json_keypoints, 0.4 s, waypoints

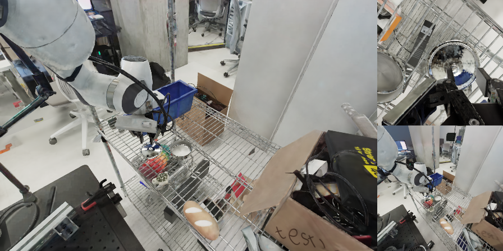R 554 241 68, -1 1 -100, -68 73 2, 36. Camera 318 -260 636, 51 54 -67, 75 -66 3
{"arm": {"points": [555.7, 240.4, 187.8, 573.3, 220.7, 67.4, 535.0, 262.1, 68.3]}}

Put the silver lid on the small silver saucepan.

{"arm": {"points": [566.8, 243.7, 175.9, 586.6, 222.9, 55.9, 547.0, 264.4, 55.9]}}
